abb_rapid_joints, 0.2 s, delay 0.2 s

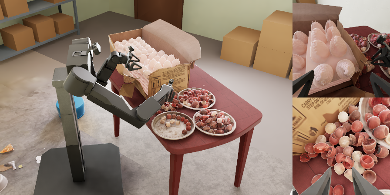R joints -56 13 66 -67 -65 16 57, 518 66 88, 13 60 -79, 88 -43 -19, 36. L joints 6 -8 6 142 9 2 -80, 360 240 264, 93 1 -37, 0 -100 -1, 99. Camera 172 -1542 1217, 11 82 -56, 99 -13 0
T_ROB_R: MoveAbsJ [-56.2,12.8,65.5,-67.0,-65.3,16.1,56.9], vmax, fine, tool0;
T_ROB_R: g_MoveTo 36.1;
T_ROB_L: MoveAbsJ [5.7,-7.8,5.8,142.3,9.1,2.1,-80.1], vmax, fine, tool0;
T_ROB_L: g_MoveTo 99.3;

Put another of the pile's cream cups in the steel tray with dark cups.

T_ROB_R: MoveAbsJ [-58.5,5.2,64.0,-55.8,-64.9,22.9,54.1], vmax, fine, tool0;
T_ROB_R: g_MoveTo 35.4;
